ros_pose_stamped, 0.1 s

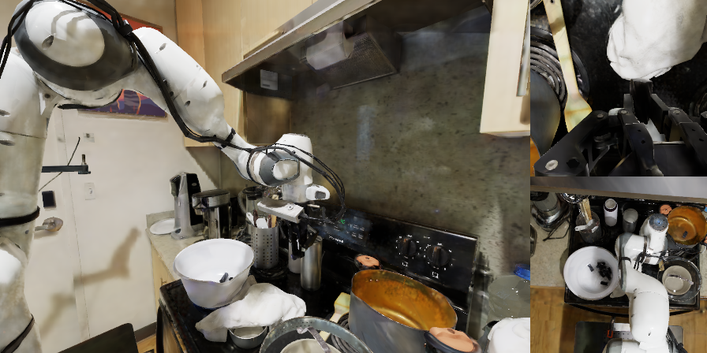R 598 -63 195, 6 -1 -100, -6 100 -1, 17. Camera 134 -459 502, 64 76 -13, 76 -65 -1
pose: {position: {x: 0.5983, y: -0.0630, z: 0.1946}, orientation: {x: -0.028, y: 0.999, z: -0.005, w: 0.031}}
gripper: {position: 0.0168}

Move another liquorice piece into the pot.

pose: {position: {x: 0.6268, y: -0.0973, z: 0.1912}, orientation: {x: 0.023, y: 0.999, z: -0.010, w: 0.026}}
gripper: {position: 0.0170}
